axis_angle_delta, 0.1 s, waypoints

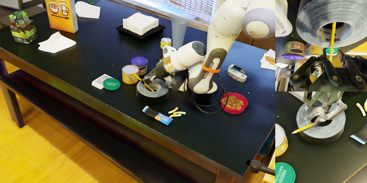R 746 63 79, 71 6 -70, -8 100 0, 36. Camera 116 1073 940, 44 -65 -62, -83 -56 0

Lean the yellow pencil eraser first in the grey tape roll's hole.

position: -1.5 -0.1 5.2; rotation: -0.10 1.00 0.00 9.9; gripper: 7.6
